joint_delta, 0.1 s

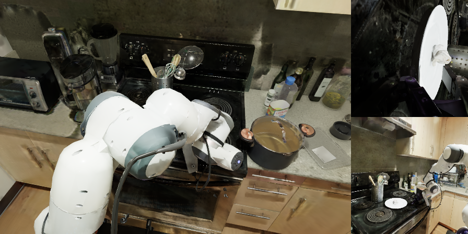R joints -38 23 -2 -123 80 117 -52, 560 -212 83, 65 59 -48, 37 30 88, 41. Camera -139 -258 877, 72 9 -69, 13 -99 1

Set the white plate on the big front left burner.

R510522508519522524493499
